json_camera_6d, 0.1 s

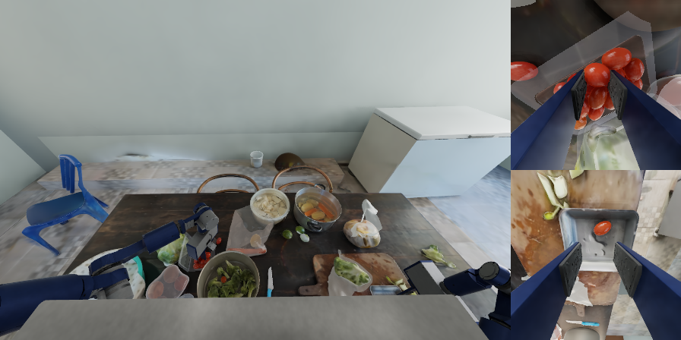R 544 472 591, -6 75 66, 4 66 -75, 38. L -236 401 791, -10 83 55, -39 47 -79, 26. Base. Camera 858, 0 -76 -65
{"right": {"position": [0.544, 0.472, 0.591], "rotation": [0.998, 0.019, 0.067, 0.038, 0.662, -0.749], "gripper": 0.038}, "left": {"position": [-0.236, 0.401, 0.791], "rotation": [0.916, 0.288, -0.278, -0.389, 0.473, -0.791], "gripper": 0.026}, "base": [0.000, 0.000, 0.000]}

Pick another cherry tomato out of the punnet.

{"right": {"position": [0.508, 0.438, 0.592], "rotation": [0.988, 0.070, 0.139, 0.052, 0.695, -0.717], "gripper": 0.046}, "left": {"position": [-0.235, 0.397, 0.788], "rotation": [0.916, 0.288, -0.278, -0.389, 0.475, -0.790], "gripper": 0.022}, "base": [0.000, 0.000, 0.000]}
